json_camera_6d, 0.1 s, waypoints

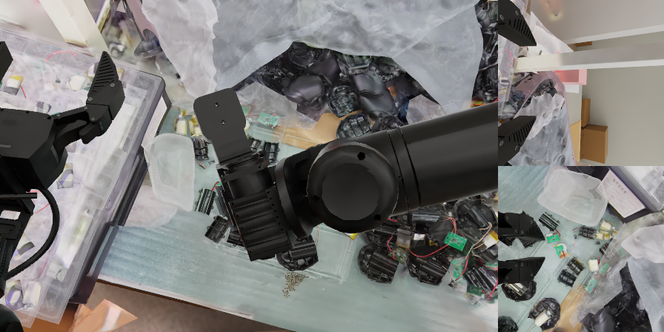R -6 42 724, -10 4 99, 93 -35 10, 29. L -212 -136 559, 9 -82 57, 99 10 -1, 108. Camera 750, 0 -30 -95
{"right": {"position": [-0.006, 0.042, 0.724], "rotation": [-0.348, -0.937, 0.005, 0.932, -0.346, 0.104], "gripper": 0.029}, "left": {"position": [-0.212, -0.136, 0.559], "rotation": [0.046, -0.564, -0.824, 0.995, 0.101, -0.014], "gripper": 0.108}}

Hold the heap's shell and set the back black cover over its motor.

{"right": {"position": [-0.028, 0.045, 0.724], "rotation": [-0.214, -0.973, 0.081, 0.976, -0.209, 0.064], "gripper": 0.030}, "left": {"position": [-0.212, -0.136, 0.559], "rotation": [0.046, -0.564, -0.824, 0.995, 0.101, -0.014], "gripper": 0.108}}
